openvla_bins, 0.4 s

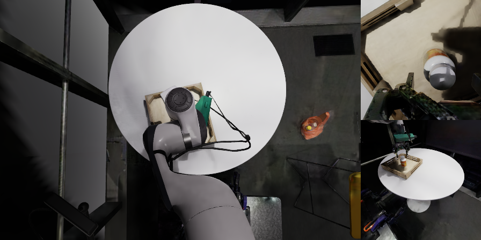R 1 -8 814, 1 13 99, -25 96 -13, 88. Camera 910, 0 -14 -99

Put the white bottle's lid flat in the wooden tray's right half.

128 128 128 127 128 129 89
